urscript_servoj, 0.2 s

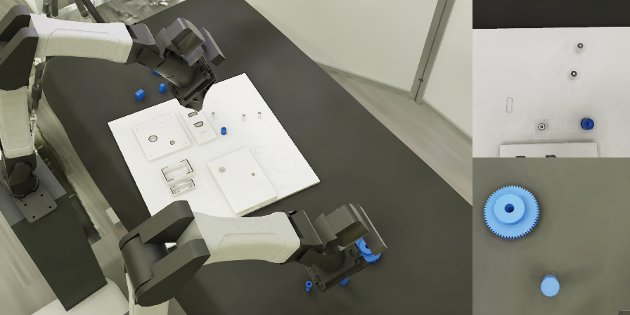R joints -16 98 64 -26 0 0, 363 -355 57, 48 -15 -86, -28 -96 1, 31. L joints -14 103 76 -29 0 0, 414 146 93, 55 -14 -82, -24 -97 0, 30. Camera -62 -598 1098, 37 45 -81, 78 -63 0
servoj([-0.2849, 1.7127, 1.1205, -0.4545, 0.0052, 0.0022]) # right
rq_move(147) # right
servoj([-0.2487, 1.7893, 1.3319, -0.5071, 0.0013, 0.0003]) # left
rq_move(151) # left

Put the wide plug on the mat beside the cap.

rq_move(145) # right
servoj([-0.3040, 1.8193, 1.3463, -0.5137, 0.0057, 0.0018]) # left
rq_move(150) # left
